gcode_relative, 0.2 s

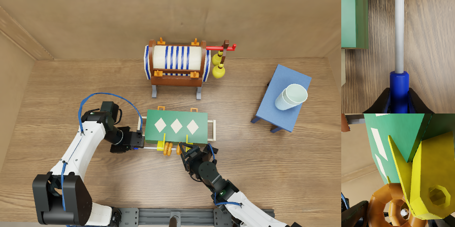R 259 -26 112, 68 60 -43, -47 -9 -88, 55. L 273 183 92, -19 -34 -92, -98 6 18, 16. Camera 148 -5 869, 33 3 -94, 0 -100 -3

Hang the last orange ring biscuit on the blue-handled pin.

T1 G91 G1 X0.6 Y0.1 Z0.0 A0.0 B0.0 C0.0 S13.2
T2 G91 G1 X0.0 Y0.0 Z0.0 A0.0 B0.0 C0.0 S0.0
